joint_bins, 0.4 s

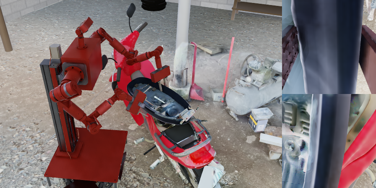R joints 118 -107 -122 -86 -7 73 77, 435 8 725, 67 30 -68, -39 -64 -66, 82. L joints -131 -80 -76 81 -20 -107 32, 527 284 736, 21 -7 -98, 71 70 10, 39. Camera 548 -1556 1937, -9 82 -56, 99 11 0

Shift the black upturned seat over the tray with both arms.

134 126 116 139 126 124 153 223 128 128 128 128 128 128 128 0
